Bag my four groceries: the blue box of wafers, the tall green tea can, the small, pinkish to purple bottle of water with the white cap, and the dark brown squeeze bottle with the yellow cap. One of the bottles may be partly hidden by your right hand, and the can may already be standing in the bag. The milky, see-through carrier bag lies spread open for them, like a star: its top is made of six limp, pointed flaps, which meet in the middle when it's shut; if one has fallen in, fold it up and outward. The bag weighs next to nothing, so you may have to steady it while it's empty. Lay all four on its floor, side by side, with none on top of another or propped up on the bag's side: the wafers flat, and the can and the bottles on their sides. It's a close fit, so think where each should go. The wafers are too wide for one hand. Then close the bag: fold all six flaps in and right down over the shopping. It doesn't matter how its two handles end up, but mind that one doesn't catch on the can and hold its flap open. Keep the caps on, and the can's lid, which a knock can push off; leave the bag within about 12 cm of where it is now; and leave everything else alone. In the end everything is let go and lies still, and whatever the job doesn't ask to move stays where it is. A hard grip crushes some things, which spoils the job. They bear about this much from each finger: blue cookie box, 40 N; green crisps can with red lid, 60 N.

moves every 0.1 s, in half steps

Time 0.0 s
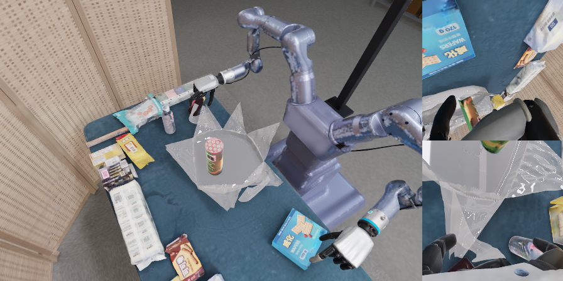C555 R489717450486583445422457454094e545641505 L582707290428565522440456434096e663643302

R495486530510514492500 L474500522506506499500
R487472561520530484500 L449502543511514498500
R481474578526542478500 L419500567518520497500
R481488581531548474500 L406502575522524495500
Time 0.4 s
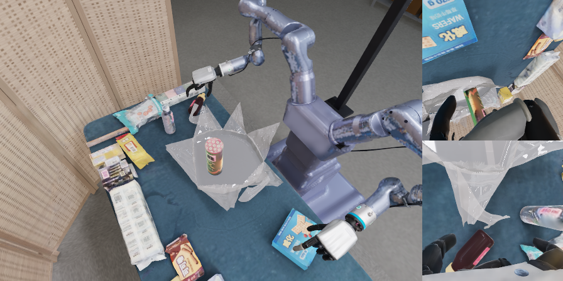C555 R485714464486592464409474469094e544630504 L570708300432564536432463436096e657643300

R482512569529548473500 L398500582525526497500
R482530555528546475500 L399502580524526496500
R493544541528546475500 L399502583524526496500
R505550529527546477500 L402502587524524496500
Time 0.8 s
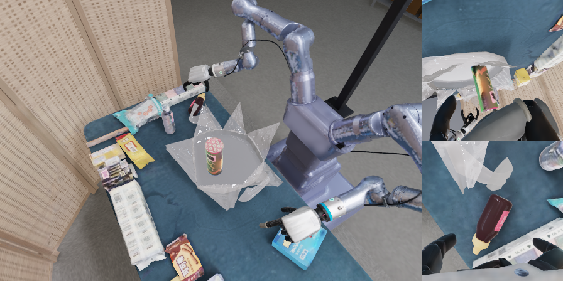C555 R483721477496599491400496498094e534629494 L550708317442558558420476445096e642642295

R507556530526544478500 L409508589522524495500
R500554538527544480500 L412512589522524495500
R496544533524538482500 L418520587522524495500
R492534523518530487500 L421522587522524495500
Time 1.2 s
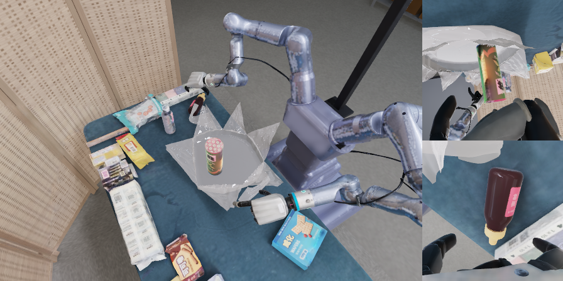C555 R484731485511599509404508527094e525639482 L532711335455549575411486456096e625645295

R494518513510516495500 L428530587521524497500
R497504501 L432534587519522496500
L441540588518522495500
L444540588518522497500
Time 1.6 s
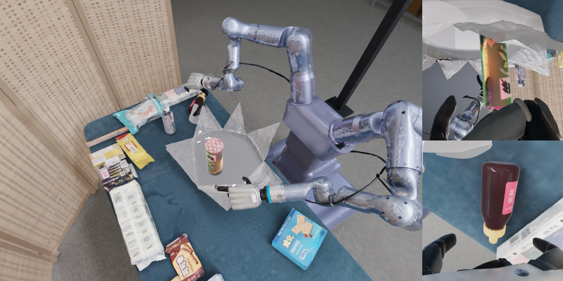C555 R483733486512599511406508532094e523641479 L518718352469537588405495469096e612652300

L445544586518522497500
L447546587517522496500
L457538570511518498500
L469530556508516498500
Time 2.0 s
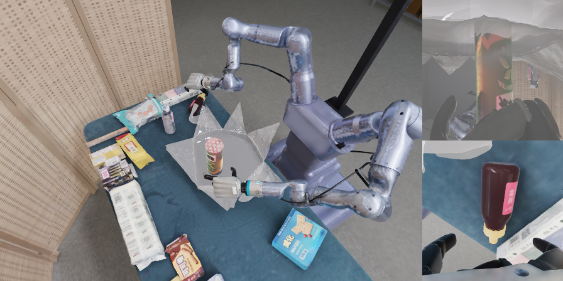C555 R483733485512599511406508532094e523641479 L508727368482526595402500481096e604662308

L483514527504508500500
L496506509
hold
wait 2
R497522493500506500500 L496504517
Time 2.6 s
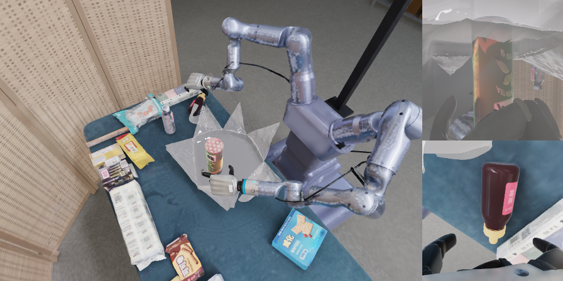C555 R483733485512599511406508532094e523642478 L507728370484526595401500483096e602665311

R493544488500512500500 L493510536
R494554487498510499500 L493510552
R494552491498508499500 L492510550
R498548496 L492508545
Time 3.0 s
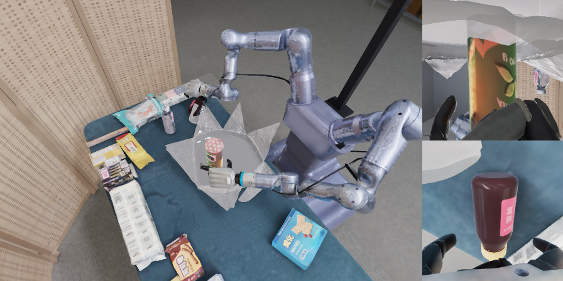C555 R482744483514599510408509539094e522651474 L506730380484526595401500483096e599668315

R499544497 L493508541
R502526501 L497506524
R501508503 L499502509
R500500504
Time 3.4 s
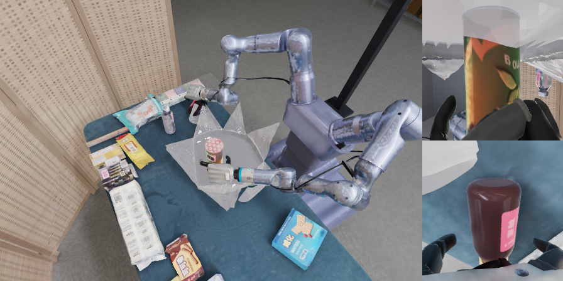C555 R482748483514599509408509539094e523655472 L505731384484525595401500483096e597670318

hold
hold
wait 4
R499500502500500500460 L501500498498500499460
R499500502500500500460 L501500498498500499460
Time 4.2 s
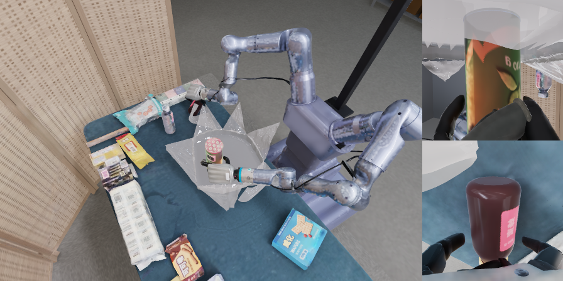C555 R482748483514599509408509539063e523655472 L505731384484526595401500483071e597669318

R500500500502500501460 L500498500502500501460
R500500500502500501460 L499498502502500501460
R500500500500500500460 L500500500500500500460
R500500500500500500460 L500498500500500500460
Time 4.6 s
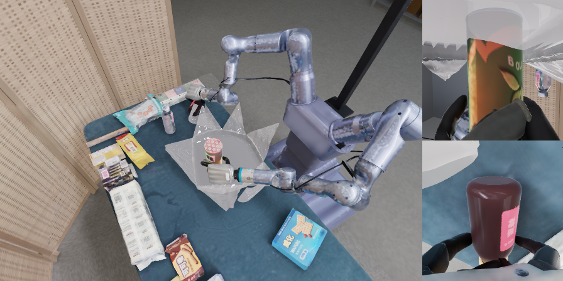C555 R482748483514599510408509539052e523655472 L505731384484526595401500483068e597669318

R500500500500500500460
hold
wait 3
R498464499500498500490 L500466496
R497430501 L500432493
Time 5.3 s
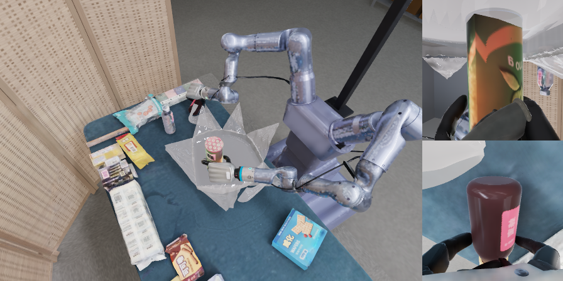C555 R483744483515598510408510538052e523651474 L506727383485526595401500484068e596665316

R491392503501496503490 L498394485
R491374499 L501378479
R481370481499488502490 L507382452500490500490
R474374462499480502490 L515396429500482500490
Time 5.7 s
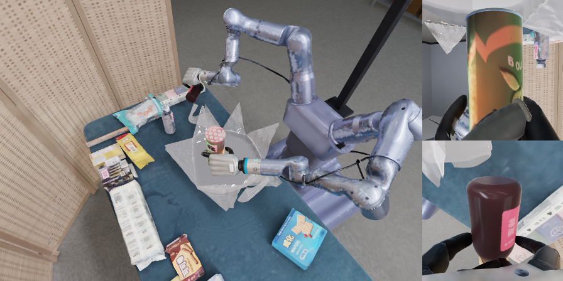C555 R480720482514598511406510532052e523632478 L507703377481526595402500480068e597647306

R468392432497468498490 L523436398501474498490
R459408412498460496490 L529468381500470500490
R460428391497450498490 L534490370501466498490
R466438383497444498490 L534496370500466500490
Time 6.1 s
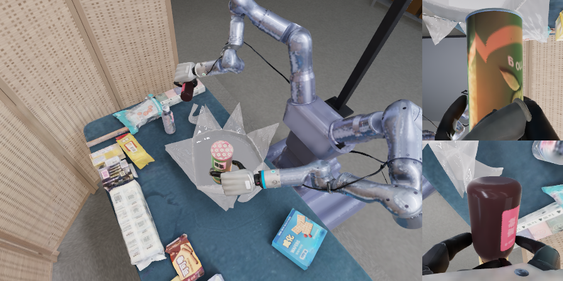C555 R473702464513598516401513502052e526616478 L513696353461525589408500460068e609637298

R484460373497436498490 L534498370498466499490
R496472365496432500490 L534496370498466499490
R515494365499428497490 L534498372500466500490
R520500365497428501490 L534500372500466500490
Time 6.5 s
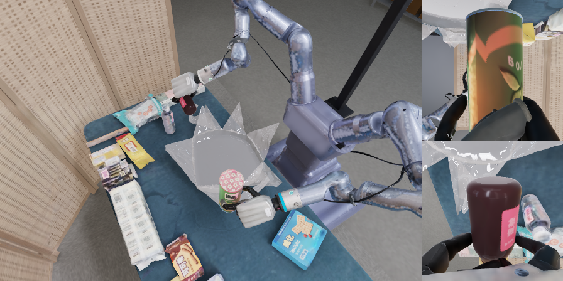C555 R473698437506598519412514454052e529611478 L520696327441525577421501439068e622635295

R533510371497426501490 L536514378497466501490
R540514378498424499490 L535526382497466501490
R558520387497420498490 L536548392500470500490
R571522396494418501490 L538564401500472500490
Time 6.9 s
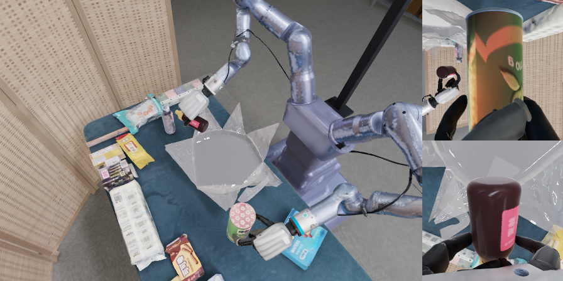C555 R483701413495598517450512414052e530614483 L527702303425525562436500423068e630639294

R591528414493420500490 L538580415499474497490
R603528421491420499490 L535586423498476499490
R607530433491422499490 L534586429500478500490
R609530437490422501490 L536588428498480499490
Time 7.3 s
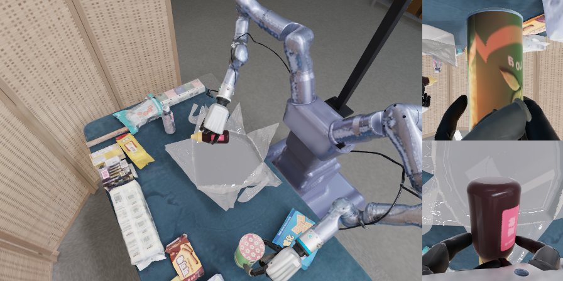C555 R504708397488599506506507400052e534630494 L534719287416525548451500413068e634651296

R607534445488424500490 L528572445498484499490
R601538451488424497490 L521558459499488497490
R595546463487428494490 L509528482
R594550472488432490490 L506510494
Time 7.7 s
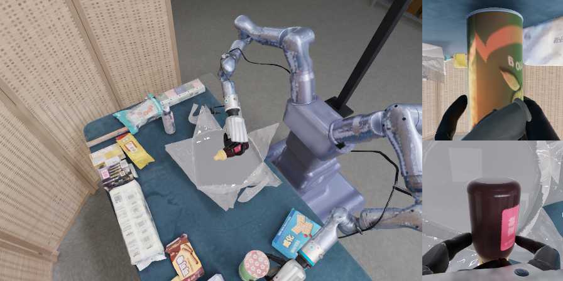C555 R525718388489599491557499418052e537657494 L537728280413526542457500410068e635658299

R590558486488436485490
R585562497487436482490
R569554504491450485490
R557542503494460487490
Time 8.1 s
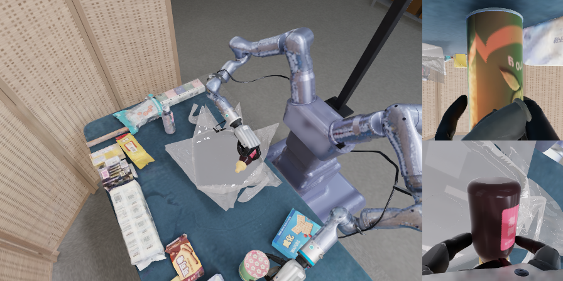C555 R539730387502598482584489447052e534669480 L537728280413526542457500410068e635658299

R531518501495480492490
R513502499499494494490
R502494497
R502494497
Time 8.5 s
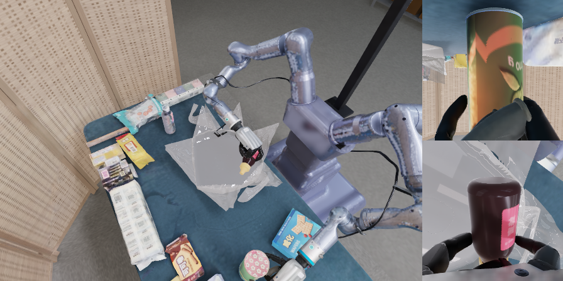C555 R542732387505598482587487452052e532671475 L537728280413526542457500410068e635658299

R504492498
R504492498
R503494499
R500498500
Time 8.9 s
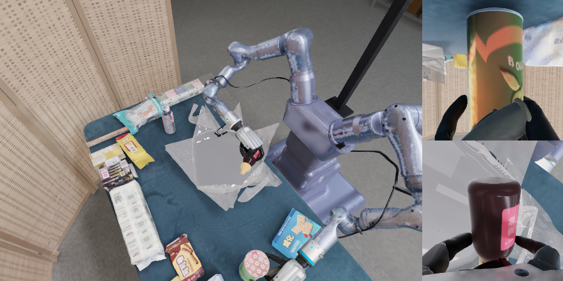C555 R542731387506598481587486453052e532672474 L537728280413526542457500410068e635658299

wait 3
R497526498501500498490 L500508500
R496552495505498496490 L500516500497500501490
R498562496506498494490 L499518502
R500558500503498495490 L499516502497500501490
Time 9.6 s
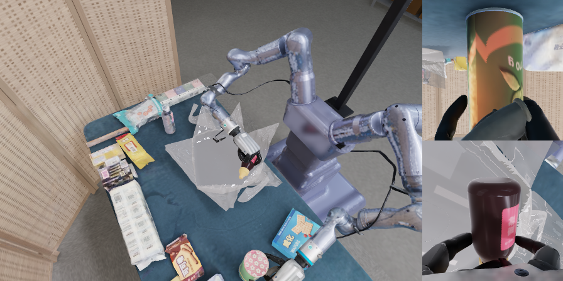C555 R541740386508598482587485453052e532675468 L537731280413527541457499410068e634661300

R502550501 L500508500
R503542502
R505524503
R505510503
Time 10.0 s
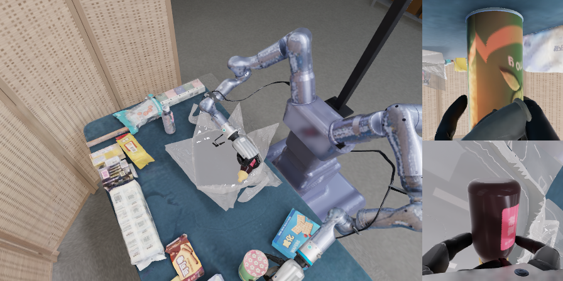C555 R541747386509598483587484453052e533678461 L537732281413527541457498410068e634662300

R504502500
R503502502
R503502502
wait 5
R496500502502500501514 L500500500500500500530
R492502505502500501514 L500500500500500500530
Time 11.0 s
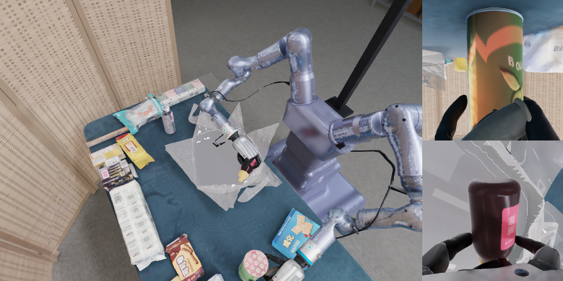C555 R541747387509598484587484453053e533677463 L537732280413527541457498410077e635661300

R488470504504504505510 L529492485500500500521
R486440503506508509505 L557482475500500500506
R484408499507512514500 L587480468494500494500
R484390499511516516500 L597480479493504488500
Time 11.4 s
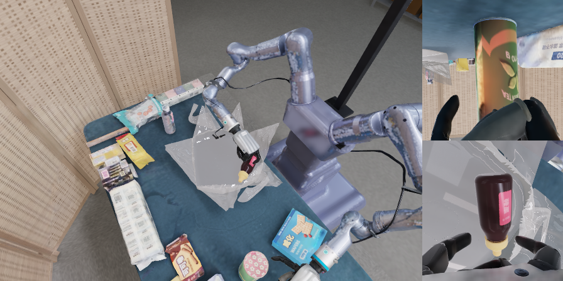C555 R539733387504599490584491447055e530668474 L550729276414529541457498410088e643655299

R497392467519528507500 L612488496486508477500
R509406437530540498500 L623494512479514465500
R525438409534544491500 L627498524478514460500
R535466394534548484500 L628498523475514458500
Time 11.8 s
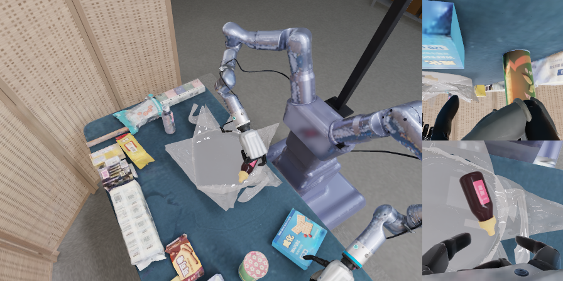C555 R544716373513598513564501423055e523647471 L576728278429557542448496415088e654640298

R538484393535548482500 L620506534478514460500
R535488394535548482500 L613512539479512463500
R534500403537548483500 L591530554483510470500
R529512410536546485500 L573544561486508477500
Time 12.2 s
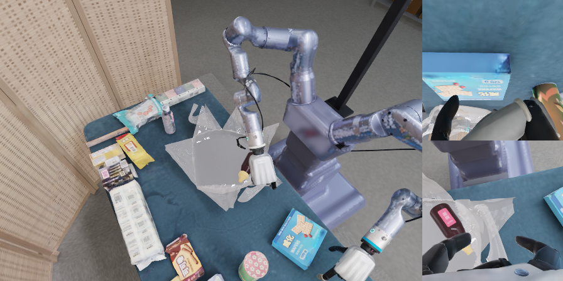C555 R554715353539587530534517407055e523621435 L598733287450579536439498421088e661635300

R530530424536546488500 L549544560494504484500
R534540432536544488500 L534534548497502491500
R537556446538542489500 L513516525
R537566453538542489500 L502504508
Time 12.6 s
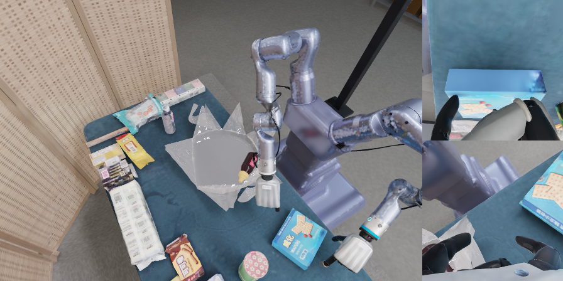C555 R563724339560571536505541409055e543616406 L604739295456583535438501422088e664642303

R532558466531532492500 L499498497
R522542474522522495500 L498498499
R508520484511512498500
R499506494
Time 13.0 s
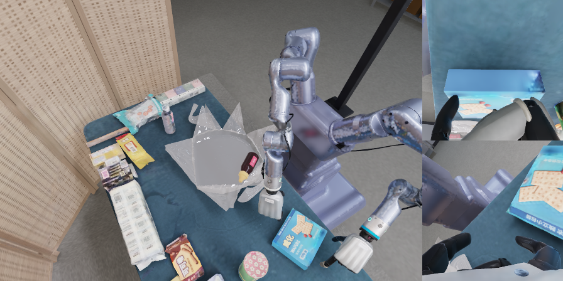C555 R568731335568564536495553416056e554624396 L604739294456583535438500422088e664642303

R495500497
R497500498
R497500498
R497500498
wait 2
R500524496499500502535 L496524502
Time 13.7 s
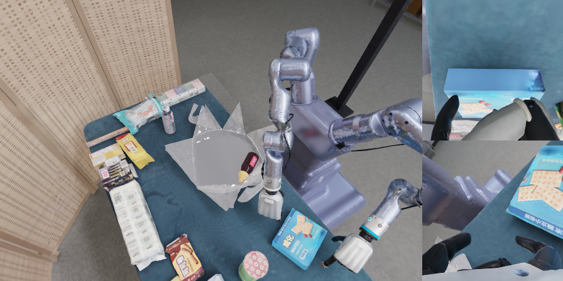C555 R567732335568564536495553415064e554625395 L604740294456583535438500422088e664643303

R503550492499500502535 L495548504
R508556495500500500517 L495554508
R506546494500500500505 L493548507
R510524488 L486526510
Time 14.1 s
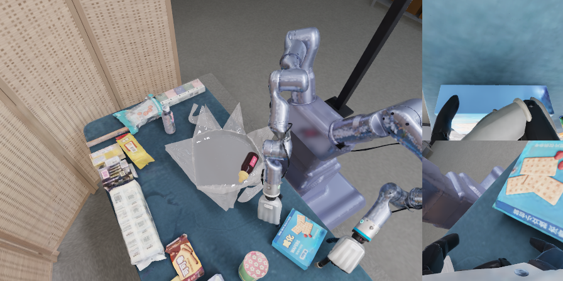C555 R569742334568564536495553415087e556633394 L602749295456583535438500422088e662651304

R516506486 L484508514
R516498486 L484500514
R514498490 L487502513
R513500491 L489502510
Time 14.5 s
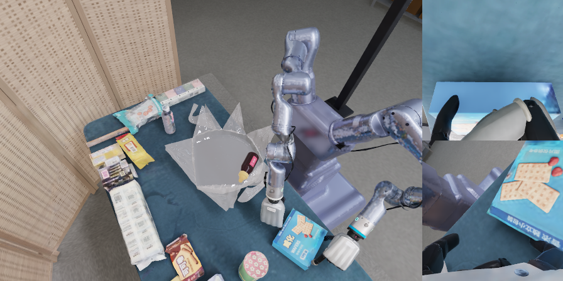C555 R571742331568564536494553415087e558635393 L600749298456583535438500422088e661654304

R512498493 L490500508
R508498495 L494500506
R507498497 L495500504
R504498498 L495500504
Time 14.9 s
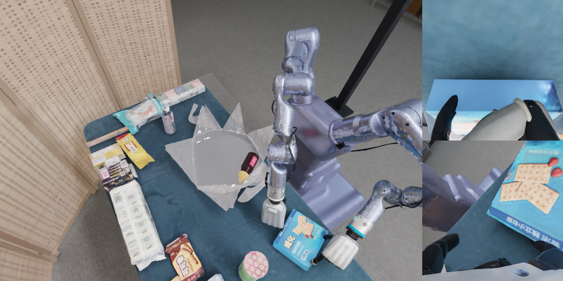C555 R572742331567564536495553415087e559635392 L599749298456583535438500421088e661654304

R504498498 L495500504
R504498498 L495500504
R504498498 L497500505
R504498498 L498500503
R504500498 L498500503
R504500498 L498500503
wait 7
R504498498 L496500502
R507498497 L495500504
R499480497498508499500 L480482501500508500500
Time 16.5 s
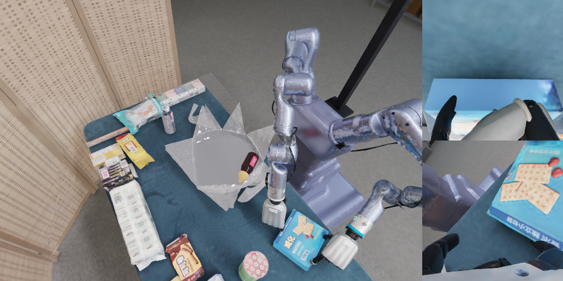C555 R572741331568564536494553416087e559633392 L599749298457583535438500422089e660653304

R491460499499516497500 L464462496500516500500
R476432501498524499500 L438432489499526502500
R469414504497532501500 L422414488501534503500
R455412521499536502500 L401410506501538503500
